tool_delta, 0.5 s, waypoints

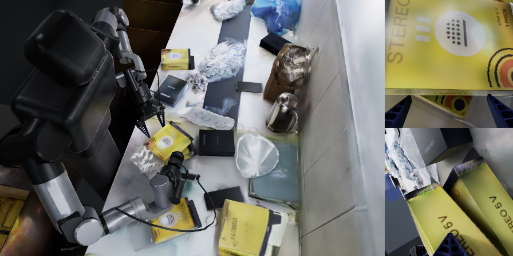R -64 1047 556, 21 51 84, -37 83 -41, 0. L -166 1047 664, 38 69 -61, -66 -26 -71, 89. Camera 1159, 0 84 55, 100 0 0

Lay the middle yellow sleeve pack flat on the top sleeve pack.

R517512453503509506500 L533523527491497509501
